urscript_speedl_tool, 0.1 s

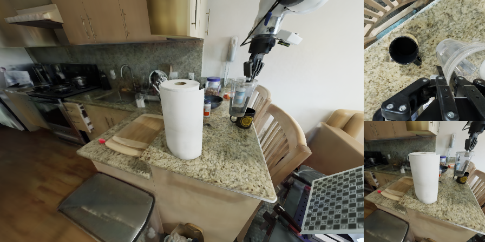R 292 132 527, -6 100 -5, -80 -8 -59, 10. Camera 384, -1 52 85, 100 2 0

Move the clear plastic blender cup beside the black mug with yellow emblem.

speedl(in_tool([0.000, 0.000, 0.000, 0.00, 0.00, 0.00]), a=5)
rq_move(255)
